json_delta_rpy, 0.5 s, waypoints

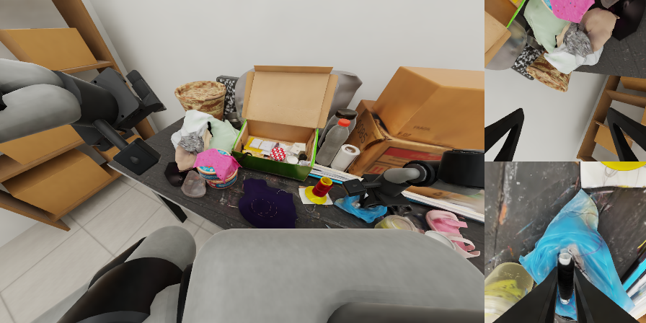R 278 -341 42, -2 0 -100, 100 -2 -2, 17. L 325 267 325, 79 0 -61, -35 82 -45, 89. Base. Camera 63 60 463, 70 1 -71, 0 -100 -1

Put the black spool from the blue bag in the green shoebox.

{"right": {"position": {"x": 19.6, "y": 16.7, "z": 87.9}, "rotation": {"roll": -0.3, "pitch": -1.5, "yaw": 3.1}, "grip": 0.00}, "left": {"rotation": {"roll": 0.0, "pitch": 0.1, "yaw": 0.0}}}
